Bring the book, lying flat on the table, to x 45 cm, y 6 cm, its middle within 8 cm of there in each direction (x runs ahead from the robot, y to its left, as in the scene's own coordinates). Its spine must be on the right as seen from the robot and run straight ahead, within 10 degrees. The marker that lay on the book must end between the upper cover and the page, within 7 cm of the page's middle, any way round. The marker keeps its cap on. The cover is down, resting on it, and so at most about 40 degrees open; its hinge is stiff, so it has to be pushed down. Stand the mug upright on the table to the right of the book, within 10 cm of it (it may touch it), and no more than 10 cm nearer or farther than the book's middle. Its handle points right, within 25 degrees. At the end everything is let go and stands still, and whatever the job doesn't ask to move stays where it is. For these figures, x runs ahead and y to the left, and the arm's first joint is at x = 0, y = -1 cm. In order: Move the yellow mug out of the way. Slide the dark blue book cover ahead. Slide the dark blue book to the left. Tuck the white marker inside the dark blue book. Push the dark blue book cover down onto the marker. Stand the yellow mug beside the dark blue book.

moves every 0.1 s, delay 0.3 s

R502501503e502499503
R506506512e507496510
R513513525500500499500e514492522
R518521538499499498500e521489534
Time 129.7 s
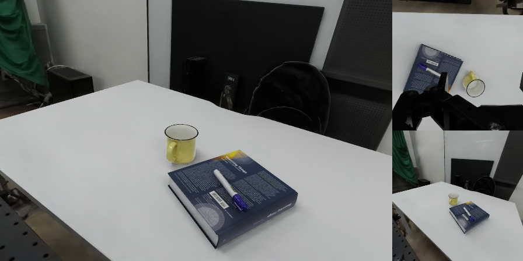C528 R494487329478597512419475553084e411414255

R522528547e527489543
R523535554500499498500e532492550
R523545558e535496554
R520555560500499498500e537502558
R517564560e540508560
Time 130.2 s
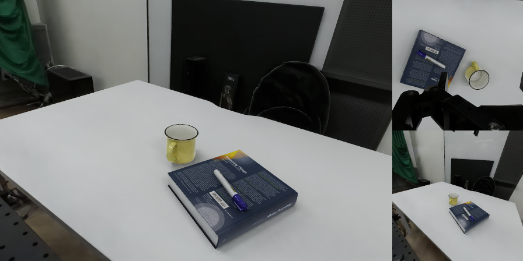C528 R502498346480597511418478553084e421411269

R512570559501499500500e540515560
R507574554e539522557
R502576548502500501500e535527553
R497575541e531530548
R494570533502501501500e527531540
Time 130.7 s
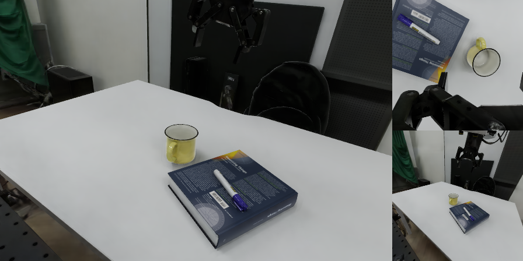C528 R511531377482598510417479551084e441415299

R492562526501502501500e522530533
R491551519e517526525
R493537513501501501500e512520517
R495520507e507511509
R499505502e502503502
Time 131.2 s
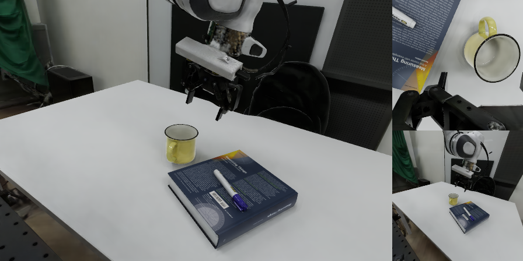C528 R507569394480597512418477552084e455430321

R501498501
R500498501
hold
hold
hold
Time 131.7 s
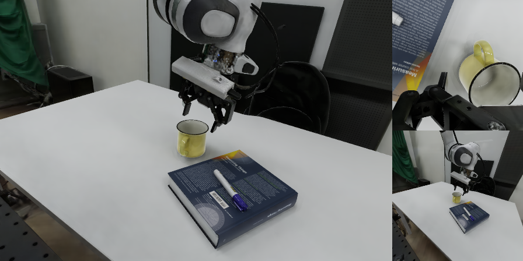C528 R506577397480597513418476553084e458435325

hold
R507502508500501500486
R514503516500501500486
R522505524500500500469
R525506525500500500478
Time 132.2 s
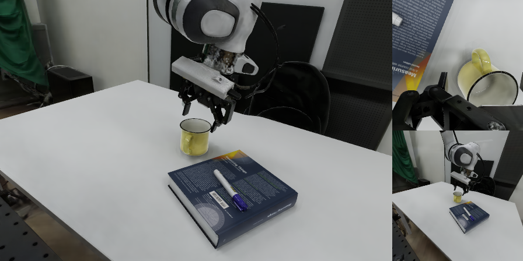C528 R506577397480597513419476553083e459436326

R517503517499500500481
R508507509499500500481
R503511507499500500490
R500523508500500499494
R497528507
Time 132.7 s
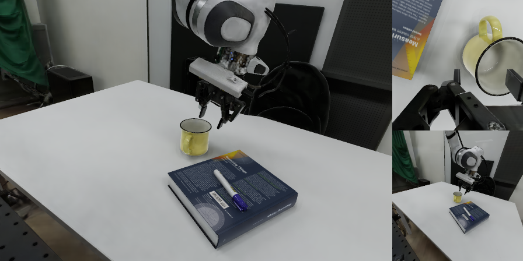C528 R515579407479597514419475553053e464444331

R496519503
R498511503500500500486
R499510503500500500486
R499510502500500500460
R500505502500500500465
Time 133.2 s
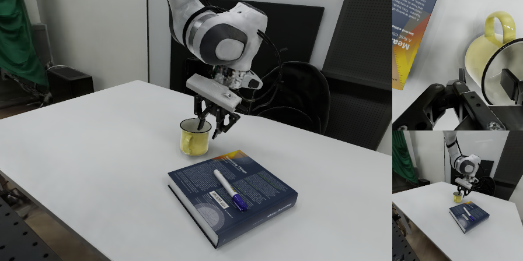C528 R514589409480597513419476553044e466450335

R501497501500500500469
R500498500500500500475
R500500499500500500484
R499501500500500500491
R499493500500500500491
